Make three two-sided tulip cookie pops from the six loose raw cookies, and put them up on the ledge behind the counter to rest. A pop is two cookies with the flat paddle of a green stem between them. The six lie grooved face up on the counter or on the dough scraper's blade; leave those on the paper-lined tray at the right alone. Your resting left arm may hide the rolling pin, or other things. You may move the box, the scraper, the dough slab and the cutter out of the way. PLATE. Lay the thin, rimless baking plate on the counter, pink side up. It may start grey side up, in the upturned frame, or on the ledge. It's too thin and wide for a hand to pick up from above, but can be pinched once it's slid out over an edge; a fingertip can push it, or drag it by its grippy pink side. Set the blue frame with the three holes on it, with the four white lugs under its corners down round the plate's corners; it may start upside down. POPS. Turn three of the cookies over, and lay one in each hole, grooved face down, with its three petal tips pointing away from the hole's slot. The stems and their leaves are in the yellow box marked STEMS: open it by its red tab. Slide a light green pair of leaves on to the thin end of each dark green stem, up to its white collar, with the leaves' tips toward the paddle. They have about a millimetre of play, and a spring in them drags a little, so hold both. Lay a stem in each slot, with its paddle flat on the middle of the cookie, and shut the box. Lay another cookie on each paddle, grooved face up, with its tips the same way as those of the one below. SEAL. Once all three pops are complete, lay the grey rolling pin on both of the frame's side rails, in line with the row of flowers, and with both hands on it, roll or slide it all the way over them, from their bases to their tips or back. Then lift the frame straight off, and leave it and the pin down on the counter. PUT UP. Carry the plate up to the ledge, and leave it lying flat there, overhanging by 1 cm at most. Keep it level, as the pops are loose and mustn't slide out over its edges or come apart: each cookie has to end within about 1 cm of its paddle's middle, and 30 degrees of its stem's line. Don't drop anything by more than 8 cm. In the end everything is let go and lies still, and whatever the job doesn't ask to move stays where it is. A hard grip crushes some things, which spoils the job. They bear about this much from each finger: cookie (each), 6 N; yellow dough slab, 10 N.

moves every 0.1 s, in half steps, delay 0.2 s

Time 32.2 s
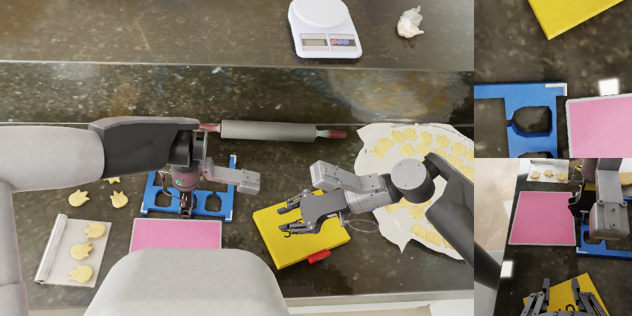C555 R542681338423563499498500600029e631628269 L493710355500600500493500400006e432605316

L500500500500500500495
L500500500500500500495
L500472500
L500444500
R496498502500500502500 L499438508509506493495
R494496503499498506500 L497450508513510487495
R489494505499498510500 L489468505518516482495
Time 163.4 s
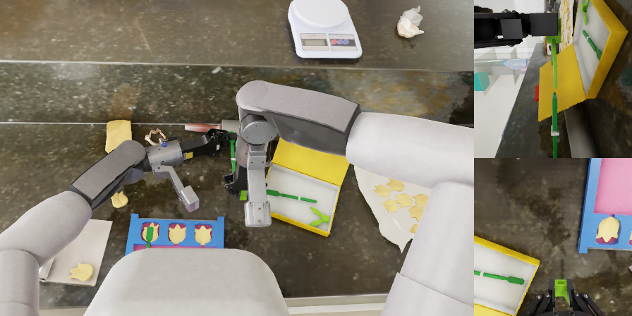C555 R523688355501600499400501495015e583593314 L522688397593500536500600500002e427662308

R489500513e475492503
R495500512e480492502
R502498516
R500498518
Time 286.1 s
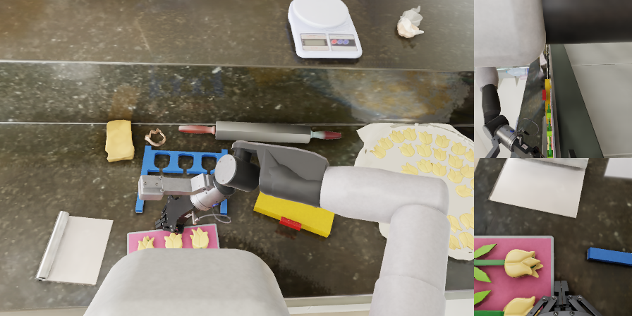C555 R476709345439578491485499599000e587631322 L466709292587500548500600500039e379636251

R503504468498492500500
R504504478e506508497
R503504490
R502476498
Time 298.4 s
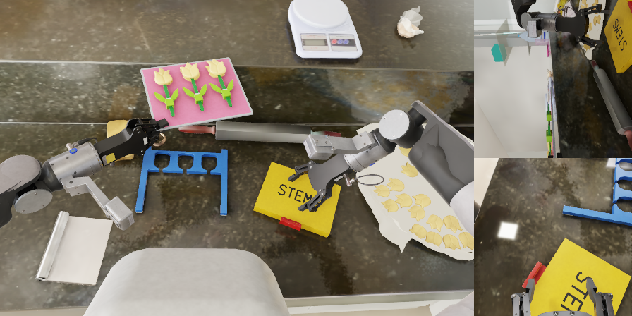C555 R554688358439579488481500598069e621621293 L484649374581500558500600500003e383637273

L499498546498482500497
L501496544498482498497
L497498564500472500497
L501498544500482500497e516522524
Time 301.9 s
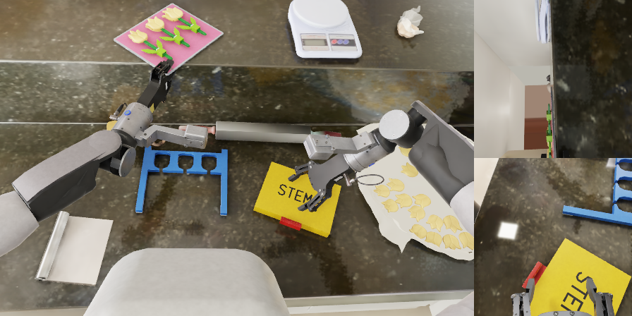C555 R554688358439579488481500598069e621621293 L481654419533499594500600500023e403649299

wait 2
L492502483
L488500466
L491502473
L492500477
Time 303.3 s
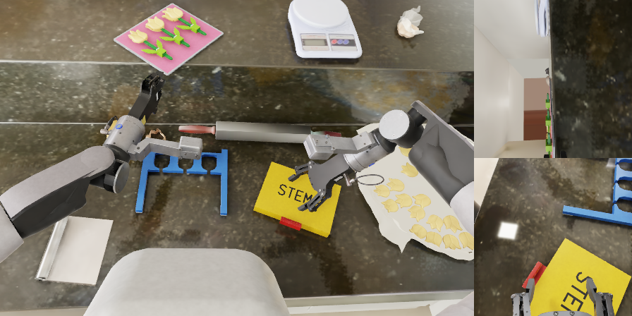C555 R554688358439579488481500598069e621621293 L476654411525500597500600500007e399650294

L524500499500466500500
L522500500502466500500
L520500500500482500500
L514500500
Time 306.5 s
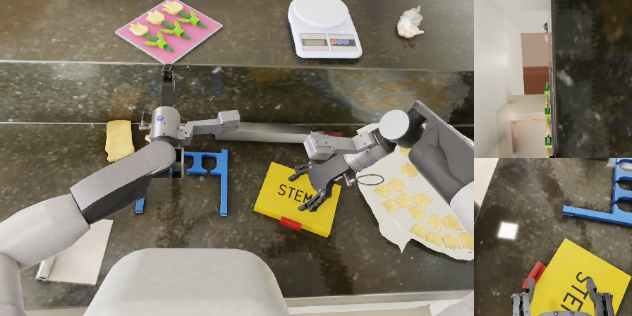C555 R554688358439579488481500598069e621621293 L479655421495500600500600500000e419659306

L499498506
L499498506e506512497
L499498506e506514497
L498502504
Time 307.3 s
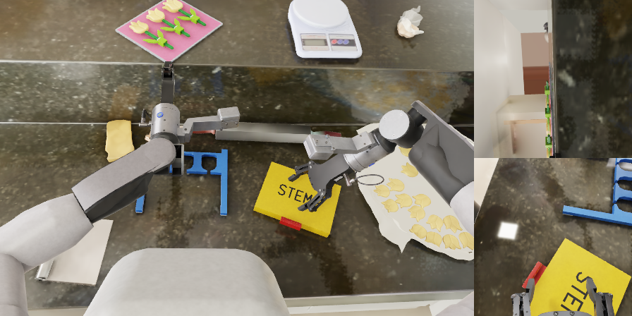C555 R554688358439579488481500598069e621621293 L479654423494500600500600500000e420661305

L500500482
L502500462
L498500445500500500539
L494502443500502500539
L494502459500502500531e480516476
L491502467500500502511e486520478
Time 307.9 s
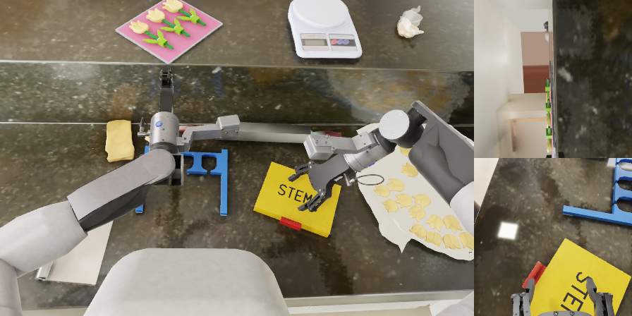C555 R554688358439579488481500598069e621621293 L479654415494500600501600500018e417661303

L489502469
L489500473
L492500477
L494502481
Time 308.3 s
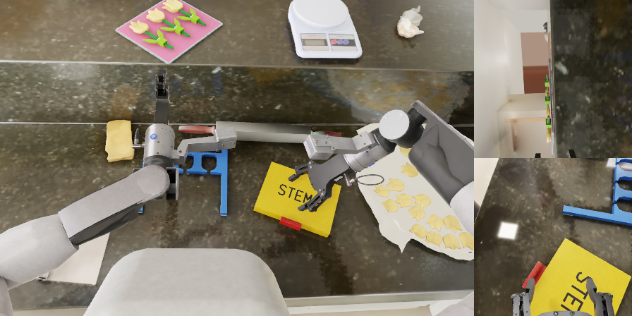C555 R554688358439579488481500598069e621621293 L477654409494500600500600500038e414664299

L496502483e496520481
L494500483e498524480
L496504483
L498500486
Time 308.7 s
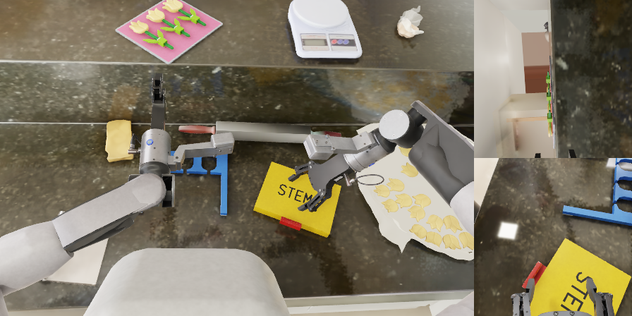C555 R554688358439579488481500598069e621621293 L476654405494500600499600500038e412665297

L495500491
L496500496e501514490
Le503514492
hold
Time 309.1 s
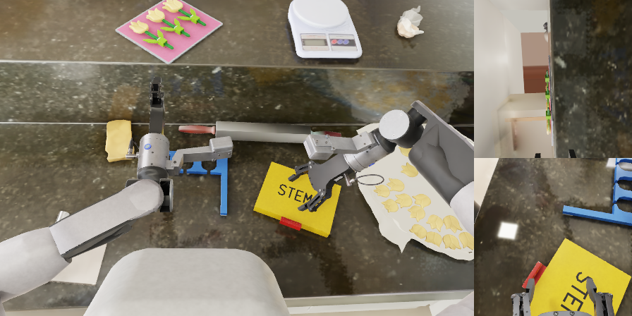C555 R554688358439579488481500598069e621621293 L475654403494500600500600500038e411667295

hold
hold
hold
hold
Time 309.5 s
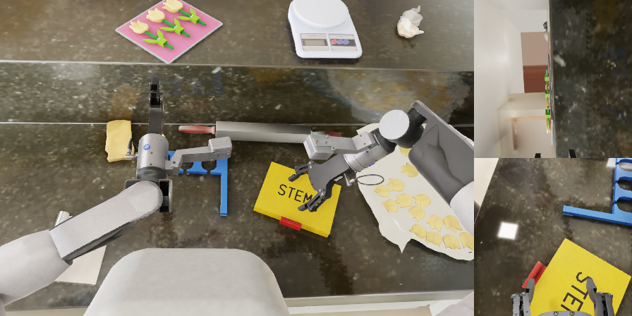C555 R554688358439579488481500598069e621621293 L475654403494500600500600500038e412668294

hold
hold
hold
hold
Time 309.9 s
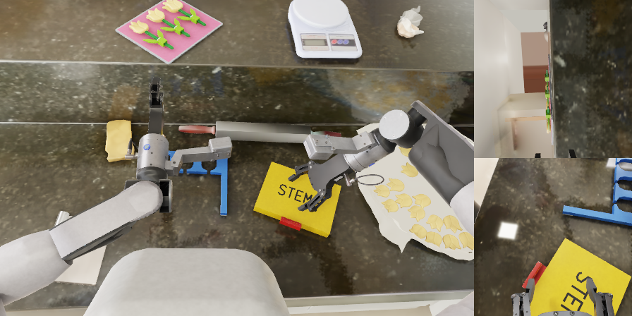C555 R554688358439579488481500598069e621621293 L475654403494500600500600500038e412668294

hold
hold
hold
hold
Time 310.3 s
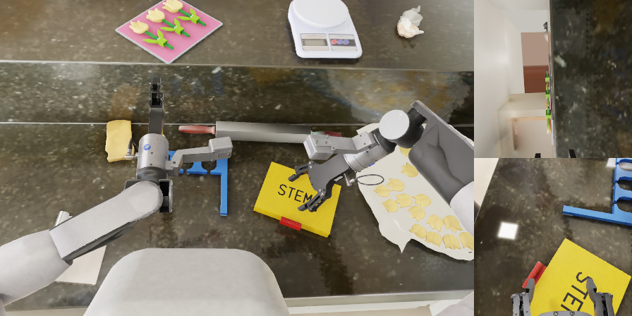C555 R554688358439579488481500598069e621621293 L475654403494500600500600500038e412668294

hold
hold
hold
hold
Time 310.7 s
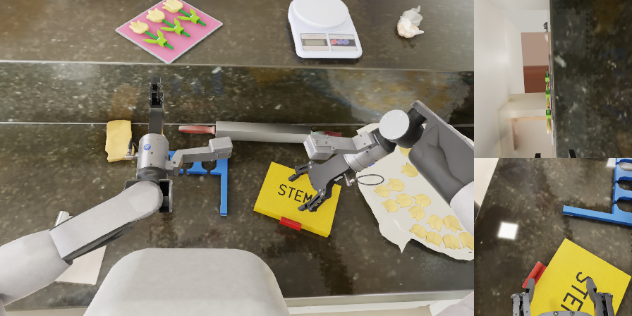C555 R554688358439579488481500598069e621621293 L475654403494500600500600500038e412668294

done
